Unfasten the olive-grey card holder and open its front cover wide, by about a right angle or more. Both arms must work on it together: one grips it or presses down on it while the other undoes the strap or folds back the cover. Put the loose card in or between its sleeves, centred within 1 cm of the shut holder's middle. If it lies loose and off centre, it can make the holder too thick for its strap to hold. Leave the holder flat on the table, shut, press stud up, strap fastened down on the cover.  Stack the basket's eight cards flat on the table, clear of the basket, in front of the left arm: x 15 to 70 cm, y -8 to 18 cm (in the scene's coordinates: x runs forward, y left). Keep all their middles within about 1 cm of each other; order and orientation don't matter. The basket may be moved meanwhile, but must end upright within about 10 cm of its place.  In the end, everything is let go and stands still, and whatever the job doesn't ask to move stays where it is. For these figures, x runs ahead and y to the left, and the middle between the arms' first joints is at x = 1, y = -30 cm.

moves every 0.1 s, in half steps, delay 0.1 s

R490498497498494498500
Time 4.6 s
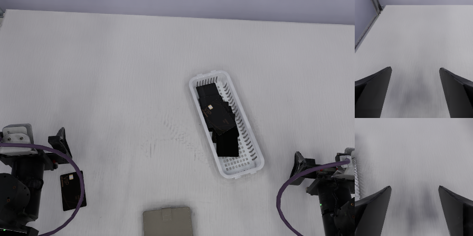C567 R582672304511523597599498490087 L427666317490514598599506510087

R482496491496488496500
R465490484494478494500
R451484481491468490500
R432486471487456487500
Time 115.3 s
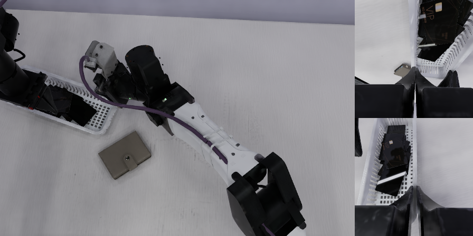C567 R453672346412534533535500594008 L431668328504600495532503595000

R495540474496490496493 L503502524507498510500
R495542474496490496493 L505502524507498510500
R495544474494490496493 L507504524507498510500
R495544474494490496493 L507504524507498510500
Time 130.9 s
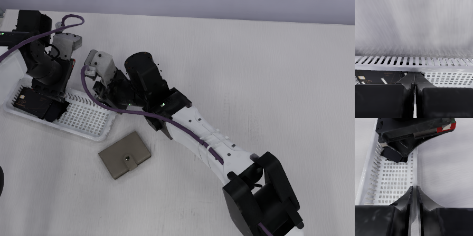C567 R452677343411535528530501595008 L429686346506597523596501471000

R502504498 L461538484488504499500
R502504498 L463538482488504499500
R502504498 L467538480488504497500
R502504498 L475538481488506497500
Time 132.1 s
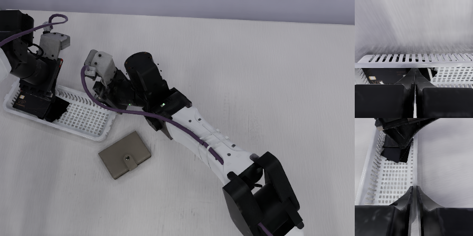C567 R452677343411534528530501595008 L423686346511597523595497469000

R502504498 L453536478488500509500
R502504500 L453538478486500509500
R502504498 L453538476486500509500
R502504498 L453536478488500509500
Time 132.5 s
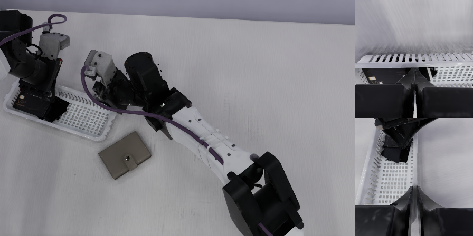C567 R452677343410534528530501595008 L423686346512597523595496469000

R504504500 L455536478488500509500
R506504502 L459536480489500511500
R506506502 L459536482489500511500
R506506502 L459536482489498511500
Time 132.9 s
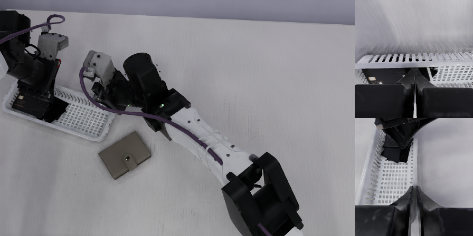C567 R451677342410534528530500595008 L423686345512597522595495468000

R506504502 L465526482491498511500
R506504502 L471518481491498511500
R506506502 L477510481491498511500
R506504502 L483500483491498511500
R506504502 L487492483493498510500
R506504502 L493482484493498510500
R506504500 L499478486497498510500
R504504498 L505472488498500508500
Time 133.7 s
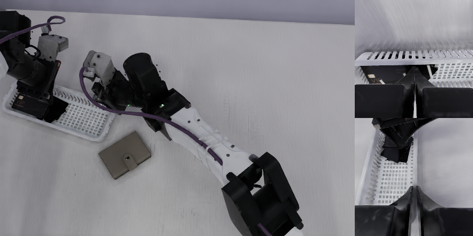C567 R451677342410534528530500595008 L422686344510597520595496469000

R502504498 L511476483
R502504498 L515476475
R502504498 L524484467
R502504498 L530490464
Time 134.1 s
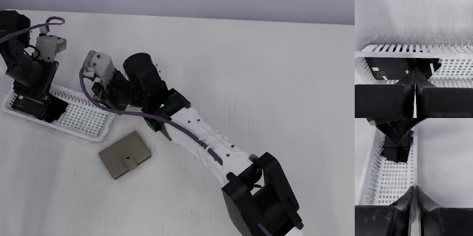C567 R451677342410534528530500595008 L420684342505598519595501469000

L532496468
L531498472
L527500485
L524502495504498496500
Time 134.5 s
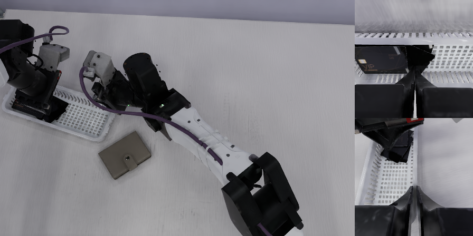C567 R451677342410534528530500595008 L422685336505598518595500469000

L522506501504498496500
L520510501
L520510497
L520508497
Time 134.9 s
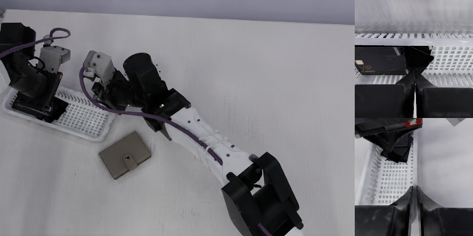C567 R451677342410534528530500595008 L423686336505598519595501469000

L520508495
L520508495
L526506501500494496500
L532504506500486496500
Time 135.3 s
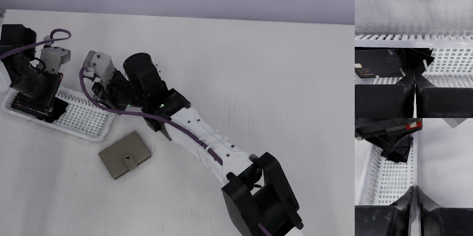C567 R451677342410534528530500595008 L423687336505598519595501470000

L537504512500480496500
L541504518500476496500
L539506522500474496500
L537514518496474496500
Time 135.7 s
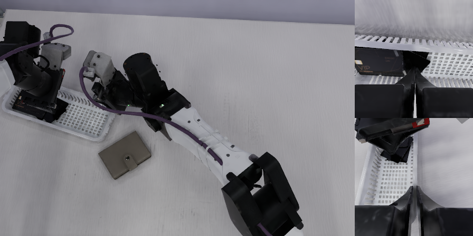C567 R451677342410534528530500595008 L425685339503597522597502477000

L535524510492474494500
L532526506490472495500
L528524499490480497500
L524522493490486497500
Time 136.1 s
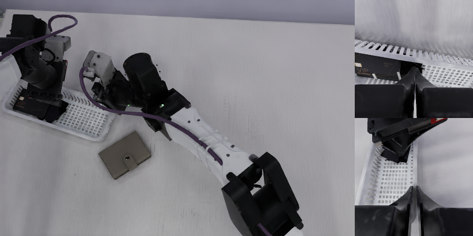C567 R451677342410534528530500595008 L428685343501597524599501489000

L519520483490494497500
L517520477490496497500
L515520471490498497500
L514522465490498499500
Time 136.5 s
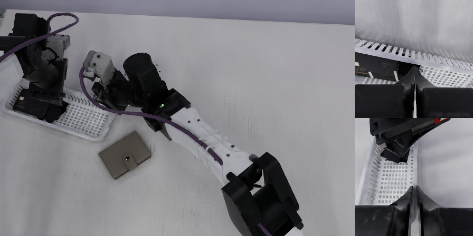C567 R451677342410534528530500595008 L429685343501597524600501493000

L515510471492500498500
L515494485498502498500
L515486489498504496500
L517480489498506496500
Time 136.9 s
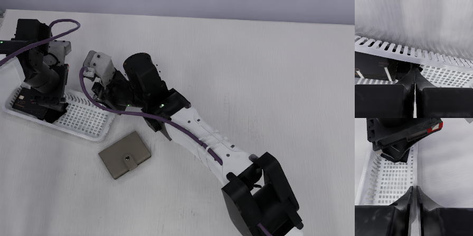C567 R451677342410534528530500595008 L429687340500598521600501493000

L518474491498508498500
L518468491498510496500
L520464493500512496500
L522464495502512496500
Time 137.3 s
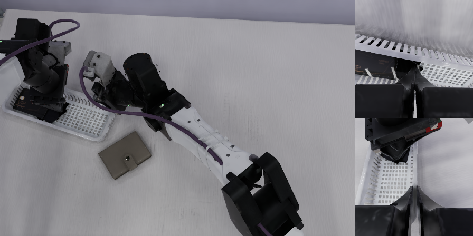C567 R451677342410534528530500595008 L428686339500598520600501492000

L528468493502518496500
L534472492502522496500
L540476490500526496500
L541482486500526496500
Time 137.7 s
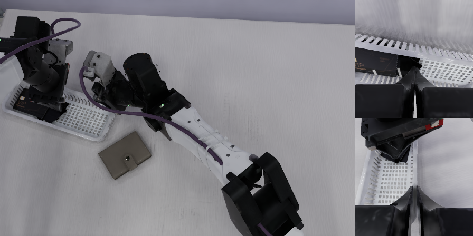C567 R451677342410534528530500595008 L429685339500598521599502486000

L539486486500522494500
L537488484500522494500
L537490482498522494500
L537494484498522494500
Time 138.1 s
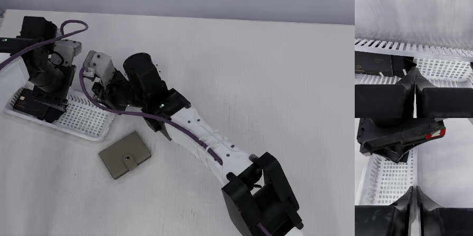C567 R451677342410534528530500595008 L432684339501598520597503478000

L535494486500518492500
L529494486500512492500
L525492489500508492500
L524490495502506492500
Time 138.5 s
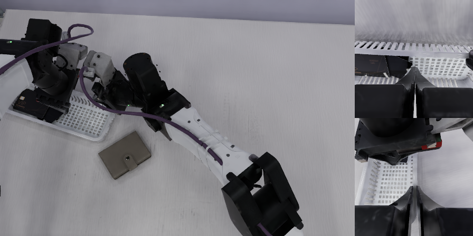C567 R451677342410534528530500595008 L433685337502598519596503473000

L524488497502506492500
L524488497502506492500
L522490495502506494500
L516494495500504496500
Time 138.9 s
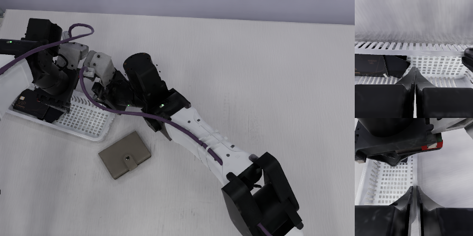C567 R451677342410534528530500595008 L435684337504598520596502471000

L508498496
hold
L498504498
L496504500
